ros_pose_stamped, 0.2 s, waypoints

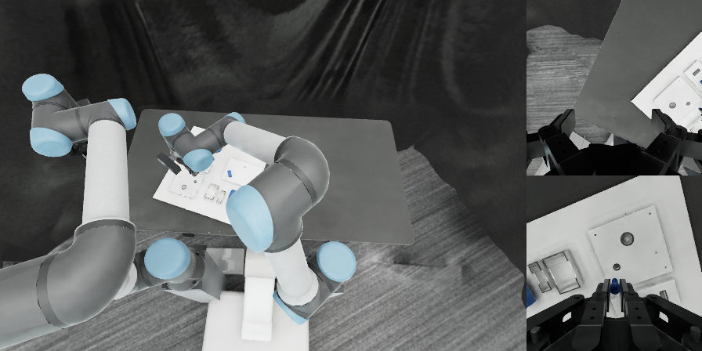R 351 246 97, -2 -1 -100, 62 78 -2, 11. L 321 501 274, 0 0 -100, 42 -91 0, 85. Camera -164 -27 1056, 46 0 -89, 2 -100 1
right_pose: {position: {x: 0.3510, y: 0.2464, z: 0.0969}, orientation: {x: -0.331, y: -0.944, z: 0.008, w: 0.005}}
right_gripper: {position: 0.0113}
left_pose: {position: {x: 0.3205, y: 0.5009, z: 0.2736}, orientation: {x: 0.976, y: 0.216, z: 0.000, w: 0.001}}
left_gripper: {position: 0.0848}

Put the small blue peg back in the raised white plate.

right_pose: {position: {x: 0.3776, y: 0.1787, z: 0.1188}, orientation: {x: -0.403, y: -0.913, z: 0.052, w: 0.024}}
right_gripper: {position: 0.0003}
left_pose: {position: {x: 0.3205, y: 0.5010, z: 0.2736}, orientation: {x: 0.976, y: 0.217, z: 0.000, w: 0.001}}
left_gripper: {position: 0.0846}
